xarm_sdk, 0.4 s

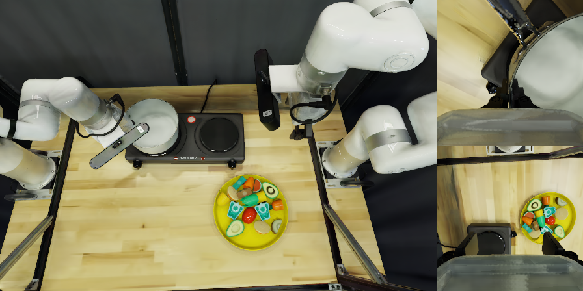R 3 -284 337, 1 -2 -100, -100 4 -1, 89. L 61 191 146, 8 -12 -99, 58 -80 15, 5. Camera -299 -82 886, 40 -2 -91, -4 -100 1
right.set_servo_cartesian([3.3, -283.6, 336.9, -179.4, -0.9, -92.4])
right.set_gripper_position(850)
left.set_servo_cartesian([61.1, 191.0, 146.0, 171.5, 0.2, 35.6])
left.set_gripper_position(45)

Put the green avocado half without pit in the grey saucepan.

left.set_servo_cartesian([61.2, 190.3, 145.1, 171.5, 0.1, 35.6])
left.set_gripper_position(283)
